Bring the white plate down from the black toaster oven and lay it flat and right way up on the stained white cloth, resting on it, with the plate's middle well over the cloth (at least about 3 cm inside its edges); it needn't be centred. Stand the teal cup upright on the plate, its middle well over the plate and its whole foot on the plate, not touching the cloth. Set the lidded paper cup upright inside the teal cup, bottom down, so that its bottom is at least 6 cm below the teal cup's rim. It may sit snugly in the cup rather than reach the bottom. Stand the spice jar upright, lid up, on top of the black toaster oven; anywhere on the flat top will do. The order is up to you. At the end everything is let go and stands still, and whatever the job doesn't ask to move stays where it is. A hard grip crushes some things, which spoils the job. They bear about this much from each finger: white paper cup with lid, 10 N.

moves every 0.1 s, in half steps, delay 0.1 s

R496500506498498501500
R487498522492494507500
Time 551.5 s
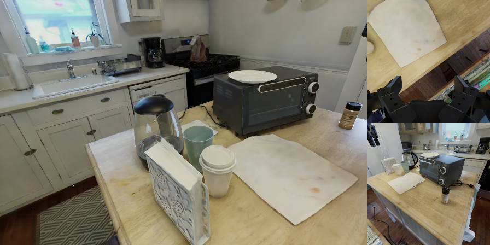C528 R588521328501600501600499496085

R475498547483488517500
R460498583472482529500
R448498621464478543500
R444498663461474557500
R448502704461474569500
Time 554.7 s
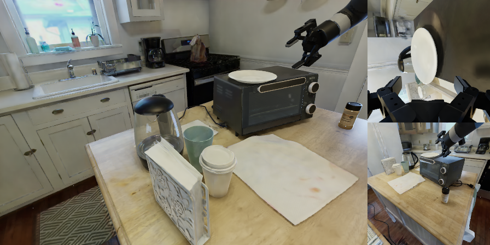C528 R594532425415550485549586510075

R473534501500500500460
R473536501498500501460
R471536502498500501469
R471536502498500501470
R470536500500500500476
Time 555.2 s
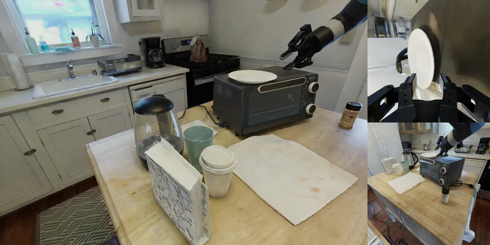C528 R591537425415550485549587509026

R470536500500500500488
R468536501
R468534501
R465530498
R464526496
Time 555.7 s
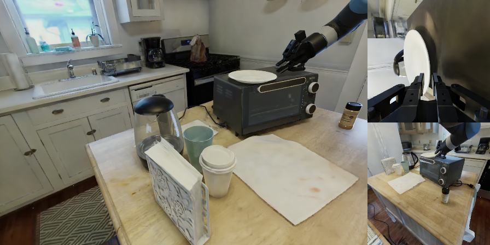C528 R587542425415550485549587509015

R464520494
R461516493
R461512493
R461508491
R469506492500500500486
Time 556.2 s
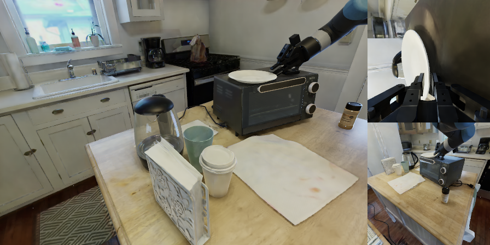C528 R582544425415550485549587509015

R478502493500500500486
R485500495500500500486
R490498497
R492498496500498500494
R495498498
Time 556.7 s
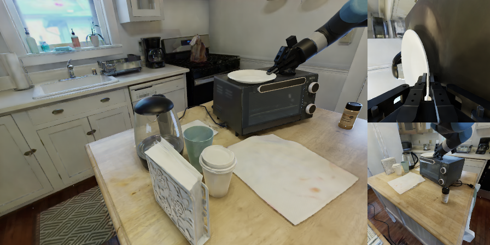C528 R579545425415550485549587509005

R497498497
hold
hold
hold
hold
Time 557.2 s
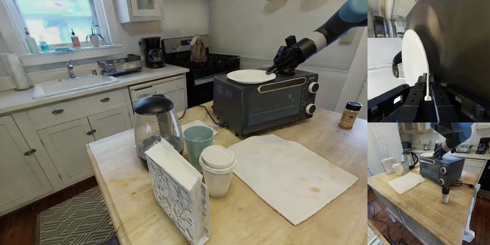C528 R579545424415550484549587509004

hold
R500490500
R500480500
R500470500501502502496
R500464500499502504496
R501458502
R501454502498502507496
R501452504499502509496
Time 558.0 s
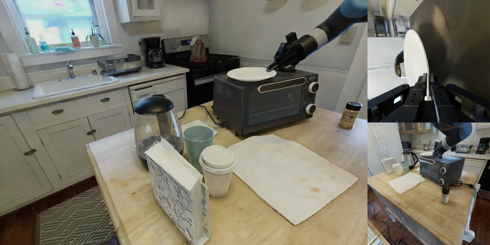C528 R578541424414549484548587509004

R501452504499502509496
R501462504501502508496
R501472504
R501480504
R503488503
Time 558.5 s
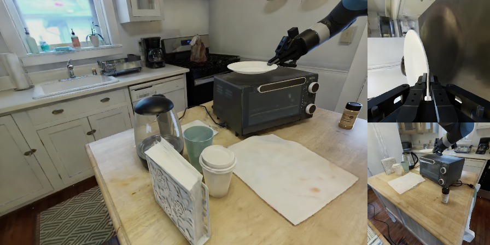C528 R578536424413546483545589508004

R503490503
R503492503
R501496502
R501498502
hold
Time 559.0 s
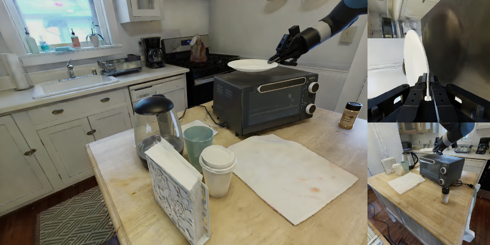C528 R579535424412545484544589509004

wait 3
R503500490
R509496467
R522490431499500498496
R531486387499502496496
R537486344
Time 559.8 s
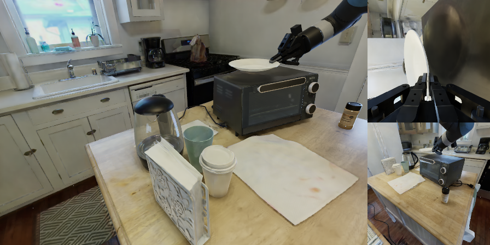C528 R580533420412545485545589509004

R539492307499504496496
R536502281501506496496
R528514265501506496496
R518528266501506496496
R508538280501506496496
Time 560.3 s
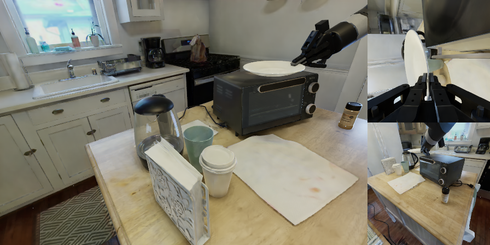C528 R586532389413547487547588507004

R500542311
R497538356
R497528403
R497520444
R497512469
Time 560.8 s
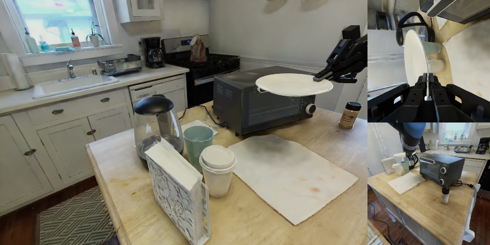C528 R586537367413549489548587507004

R498508484
R499506492
R501504496
R501504497
hold
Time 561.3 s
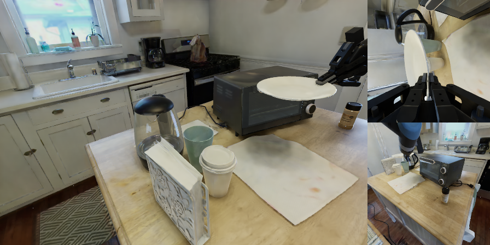C528 R586538365413549489548587507004

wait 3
R501508502
R504534505
R507570508499502498496
R510612509
R511652507499504498496
R510680498499506498496
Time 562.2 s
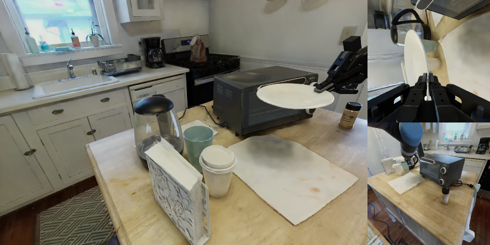C528 R587547365414549489549587506004

R508696487499506496496
R503698473501506496496
R497686463501506496496
R495666455501506496496
R493636456
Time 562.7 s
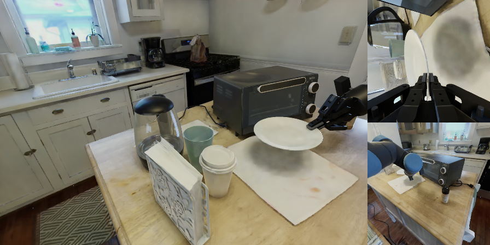C528 R588576363414551492551586505004

R493600462
R495564474
R496536484
R497520492
R499510496
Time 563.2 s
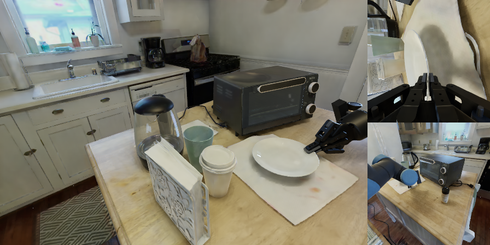C528 R587588358415552493551586505004

R499506498
hold
hold
hold
hold
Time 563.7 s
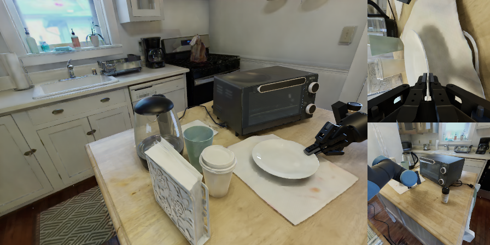C528 R587589358415552493552586504004

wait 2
R500504500
R500508500
R500512500
R500512500
R500514500
R500512500
R500512500
R500512500
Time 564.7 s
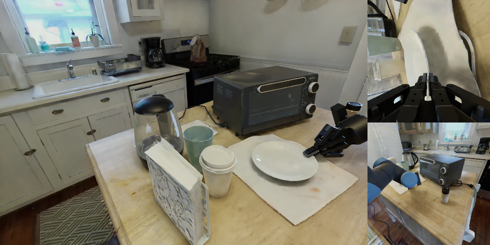C528 R587591358415552493552586504004

R500510500
R500510500
R500508500
R500508500
R500508500
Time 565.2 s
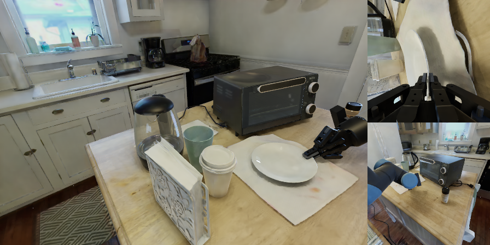C528 R587592358415552493552586504004

R500508500
R500508500
R500508500
R500508500
R500508500
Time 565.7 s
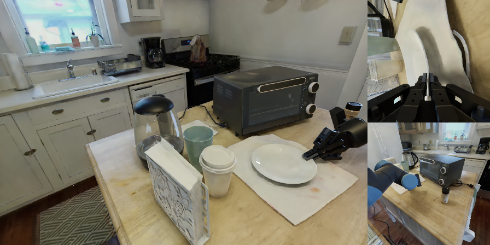C528 R587594358415552493552586504004

R500508500
R500506500
R500504500
hold
hold
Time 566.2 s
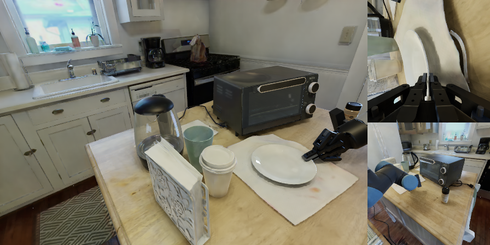C528 R587595358415552493552586504004

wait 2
R500500500500500500514
R500500500500500500511
R500500500500500500511
R500500500500500500511
R500500500500500500505
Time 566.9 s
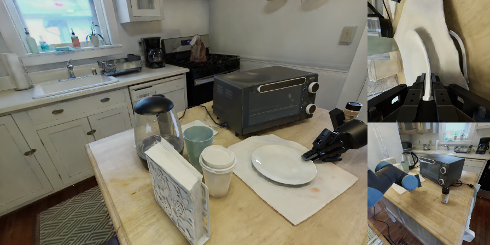C528 R587595358415552493551586504016

hold
hold
hold
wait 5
R509494501
R520488501
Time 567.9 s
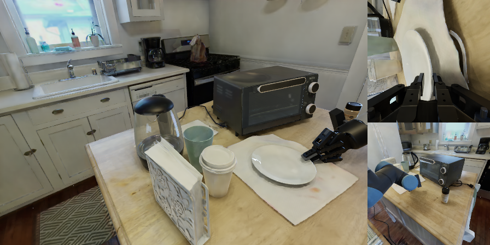C528 R587595358415552493551586504015

R529482502
R536476504
R536472506501500496500
R536470506501500491500
R527464505503500478514
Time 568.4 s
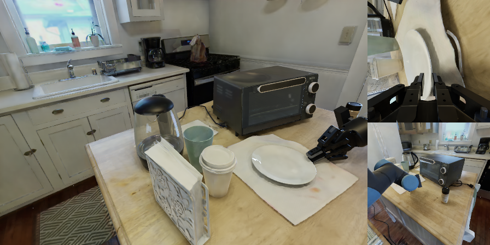C528 R591592358415552493552585504015

R520460503505500466514
R512456504506500457514
R507454502506498451514
R499454503508494452506
R492454503509488454500
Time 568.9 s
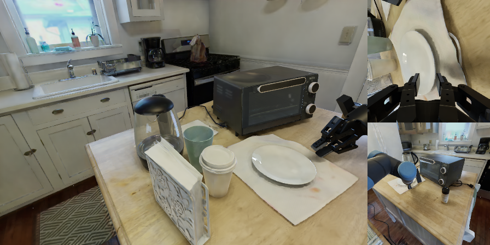C528 R593586358426567494567574506029

R486456503511484460500
R482458504512480464500
R485466505510482475500
R489476504507488483500
R493484505505492490500
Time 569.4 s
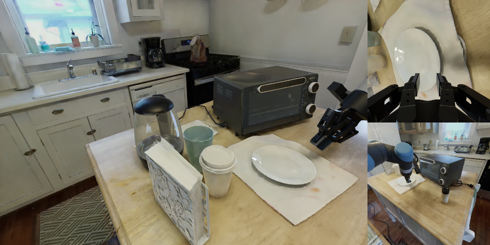C528 R591581358441580491579560515029

R497490503502496495500
R497492503
R499494503
R499494503
hold
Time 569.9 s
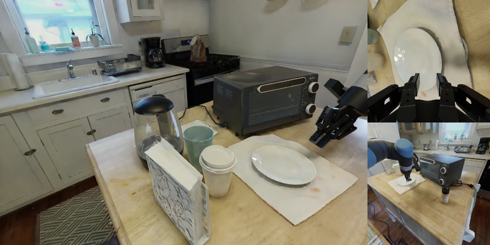C528 R591580359442581491580558517029

hold
hold
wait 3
R494500502499498498500
R479492512499490492500
R452480526498480482500
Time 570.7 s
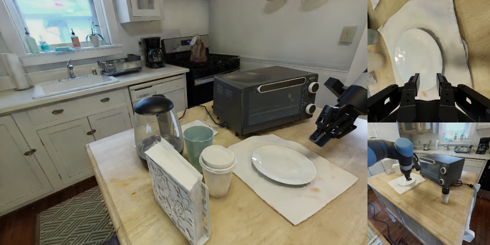C528 R591579359443582491580558518029

R415466541500468470500
R373450554503458461500
R328436560506452453500
R286422554513448448500
R253412540520448448500
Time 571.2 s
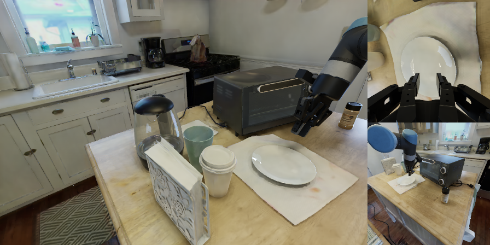C528 R574572367461591483584542534029

R300430523518460462500
R291428505522462467500
R296430488521466471500
R307434478523470475500
R340446475519476481500
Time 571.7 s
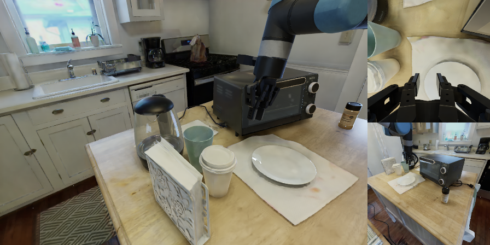C528 R542560369483598487581521555029

R388464479512484487500
R433480484508490493500
R465492491505494496500
R483498495
R491502499
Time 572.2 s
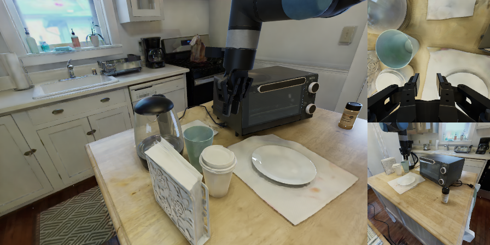C528 R528555366489599492577513562029

R496504499
R498504501
hold
hold
hold
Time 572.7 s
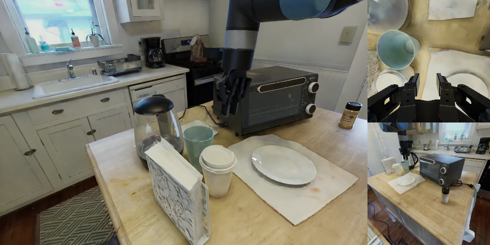C528 R528556366490599493577513562029

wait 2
R492506501
R482514502
R472520506
R466524506
R462524505
R462526505
R460526506
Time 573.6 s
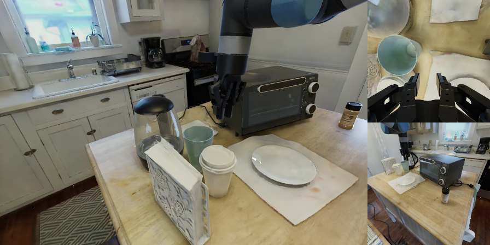C528 R523559367490599492577513562029

R460526506
R460526506
R460526506
R463530503
R465534502
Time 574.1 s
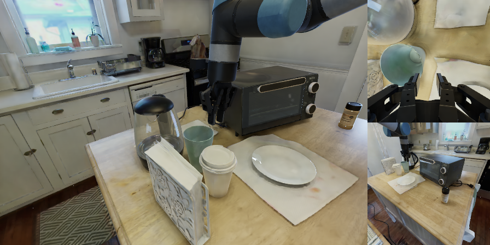C528 R518563368490599492577513562029

R473538501
R478540499
R484542497
R490542495
R494536496
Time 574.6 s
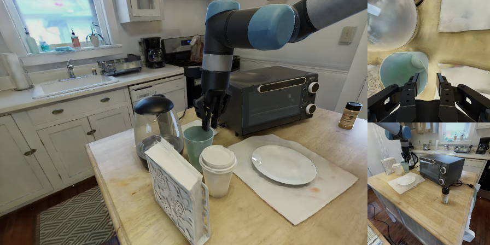C528 R514569368490599493577513562029

R496536495
R496534495
R496532495
R498526494
R498518494497500499471
